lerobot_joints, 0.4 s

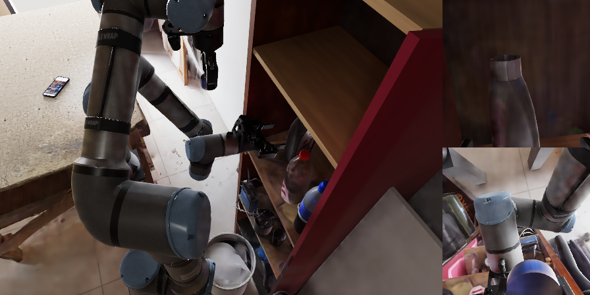R joints -32 -89 -56 -125 90 -109, 330 28 647, 0 0 -100, 23 97 0, 45. L joints -113 -110 -128 48 109 0, 553 -33 379, 98 -6 -18, -7 -100 -7, 88. Camera 113 -574 1194, 23 56 -80, 92 -39 0
{"right_j1.pos": -32.1, "right_j2.pos": -88.7, "right_j3.pos": -56.3, "right_j4.pos": -125.3, "right_j5.pos": 90.0, "right_j6.pos": -109.2, "right_grip.pos": 51, "left_j1.pos": -112.8, "left_j2.pos": -110.4, "left_j3.pos": -128.4, "left_j4.pos": 48.1, "left_j5.pos": 109.0, "left_j6.pos": 0.0, "left_grip.pos": 100}

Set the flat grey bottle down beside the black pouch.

{"right_j1.pos": -32.1, "right_j2.pos": -88.7, "right_j3.pos": -56.3, "right_j4.pos": -125.3, "right_j5.pos": 90.0, "right_j6.pos": -109.2, "right_grip.pos": 5, "left_j1.pos": -112.7, "left_j2.pos": -110.9, "left_j3.pos": -126.1, "left_j4.pos": 40.4, "left_j5.pos": 112.0, "left_j6.pos": -6.7, "left_grip.pos": 100}
